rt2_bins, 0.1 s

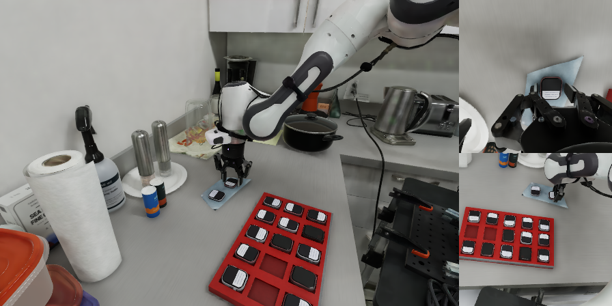R 657 140 16, 0 1 -100, -97 -24 0, 56. Camera 248 645 483, 56 -67 -48, -76 -65 2

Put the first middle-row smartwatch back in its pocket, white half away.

0 128 128 128 128 128 128 93
